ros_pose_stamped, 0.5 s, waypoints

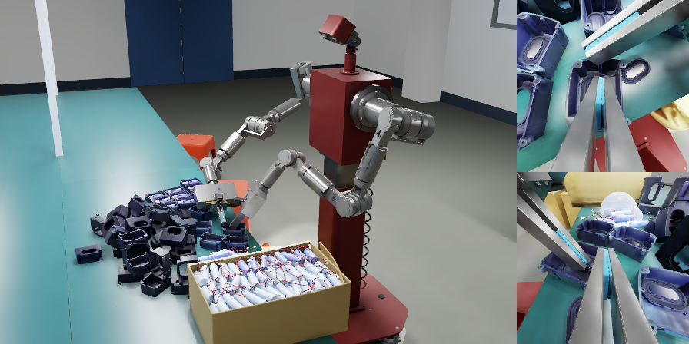R 488 55 45, 6 92 -40, 100 -6 1, 0. L 452 71 34, 53 -22 -82, -39 -92 0, 0. Camera 943 1681 840, -32 -88 -34, -94 34 0
right_pose: {position: {x: 0.4876, y: 0.0551, z: 0.0450}, orientation: {x: -0.607, y: -0.575, z: -0.403, w: 0.372}}
right_gripper: {position: 0.0000}
left_pose: {position: {x: 0.4517, y: 0.0705, z: 0.0344}, orientation: {x: 0.935, y: -0.190, z: 0.295, w: 0.059}}
left_gripper: {position: 0.0000}

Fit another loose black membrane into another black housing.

right_pose: {position: {x: 0.4873, y: 0.0552, z: 0.0450}, orientation: {x: -0.607, y: -0.576, z: -0.403, w: 0.372}}
left_pose: {position: {x: 0.4495, y: 0.0654, z: 0.0354}, orientation: {x: 0.935, y: -0.189, z: 0.294, w: 0.057}}
